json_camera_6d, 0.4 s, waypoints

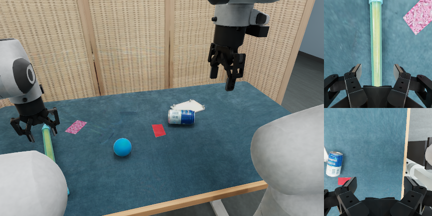R 171 -75 576, -1 87 50, 25 49 -84, 85. L -421 96 706, 1 84 54, 87 -28 41, 60. Camera 543, 0 -85 -53
{"right": {"position": [0.171, -0.075, 0.576], "rotation": [0.968, -0.113, 0.224, 0.251, 0.487, -0.837], "gripper": 0.085}, "left": {"position": [-0.421, 0.096, 0.706], "rotation": [-0.494, -0.465, 0.734, 0.869, -0.278, 0.409], "gripper": 0.060}}

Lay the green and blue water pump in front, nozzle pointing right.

{"right": {"position": [0.171, -0.075, 0.576], "rotation": [0.968, -0.113, 0.224, 0.251, 0.487, -0.837], "gripper": 0.085}, "left": {"position": [-0.424, 0.100, 0.711], "rotation": [-0.507, -0.456, 0.731, 0.862, -0.275, 0.426], "gripper": 0.060}}
